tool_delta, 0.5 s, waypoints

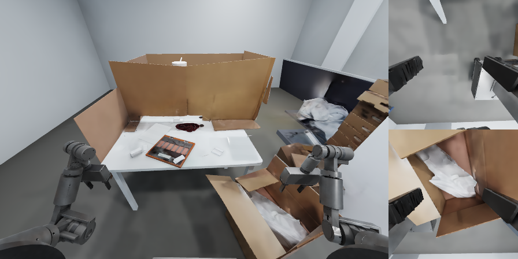R 538 708 409, -2 100 -1, 100 2 -2, 96. L -534 694 421, 0 100 -1, 100 0 -3, 96. Base. Camera 767, 0 58 82, 100 0 0

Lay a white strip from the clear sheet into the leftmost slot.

B525500500
